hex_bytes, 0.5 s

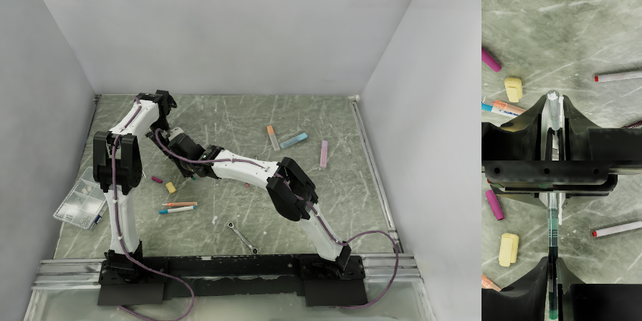R -166 882 506, -48 71 51, 73 0 68, 9. L -212 894 559, 0 100 -1, 74 0 68, 14. Camera 968, 3 85 52, 100 -3 0

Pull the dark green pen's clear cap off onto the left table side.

7267F967780161478DFFF9908576B879997D7B4FFF
